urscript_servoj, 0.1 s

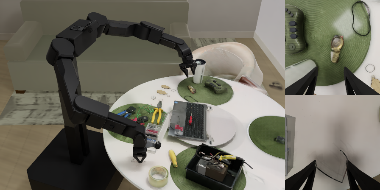R joints -60 43 89 -63 -82 -4 62, 494 -343 31, 2 2 -100, 30 -95 -1, 53. L joints 63 -46 -72 46 53 -38 -46, 577 423 118, 34 -8 -94, -66 -73 -18, 46. Camera 909 -1469 1244, -28 78 -56, 94 34 0
servoj([-1.0530, 0.7511, 1.5591, -1.0980, -1.4234, -0.0660, 1.0775]) # right
rq_move(119) # right
servoj([1.1067, -0.8080, -1.2599, 0.7983, 0.9278, -0.6704, -0.7942]) # left
rq_move(137) # left

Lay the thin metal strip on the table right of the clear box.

servoj([-1.0525, 0.7322, 1.5650, -1.0748, -1.4070, -0.0591, 1.0633]) # right
rq_move(131) # right
rq_move(133) # left
